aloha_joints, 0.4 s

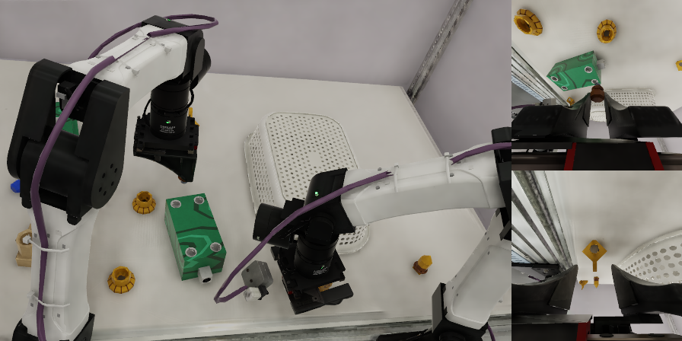R joints 65 96 57 -59 6 -34, 124 -127 41, 4 -17 -98, 99 17 1, 70. L joints -27 108 97 -81 -1 -112, 306 117 133, -3 1 -100, 100 -9 -3, 26. Camera -249 190 731, 66 -24 -71, -15 -97 19
[-0.466, 1.881, 1.685, -1.408, -0.010, -1.948, 0.29, 1.131, 1.670, 0.991, -1.023, 0.111, -0.590, 0.78]

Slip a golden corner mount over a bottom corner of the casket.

[-0.461, 1.886, 1.716, -1.417, -0.016, -1.941, 0.00, 1.129, 1.673, 0.971, -1.007, 0.116, -0.602, 0.76]
